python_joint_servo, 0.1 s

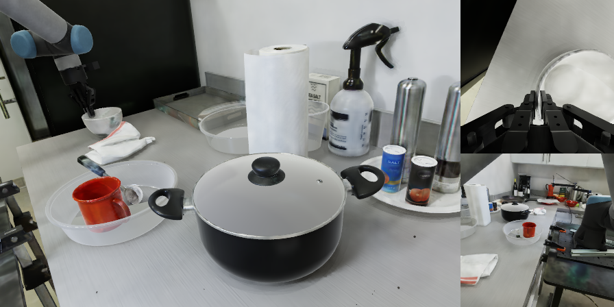R joints -142 -47 84 -125 -100 13, 490 500 76, 7 -16 -98, 42 -89 18, 7. Camera 259 -679 392, 51 74 -44, 79 -60 -9
arm.servo_j([-2.478, -0.817, 1.464, -2.179, -1.742, 0.226])
arm.gripper.move(0.007)

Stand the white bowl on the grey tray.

arm.servo_j([-2.479, -0.824, 1.462, -2.166, -1.739, 0.225])
arm.gripper.move(0.000)
